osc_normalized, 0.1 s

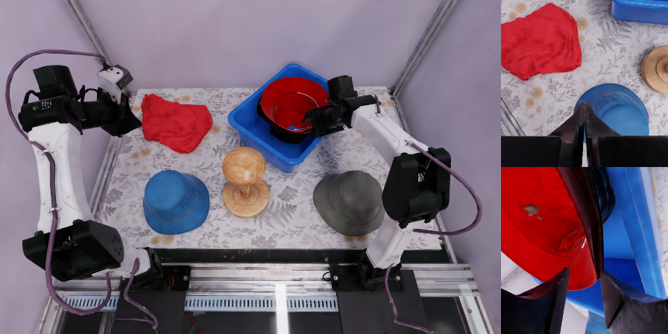R 448 -160 155, 51 18 -84, -80 -27 -54, 35. L 339 321 313, 66 -48 -58, -58 -81 1, 0. Camera -123 12 859, 51 2 -86, 0 -100 -2

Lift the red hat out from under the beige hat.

[0.016, 0.006, -0.008, 0.000, 0.000, 0.000, 0.24, 0.000, 0.000, 0.000, 0.000, 0.000, 0.000, 1.00]
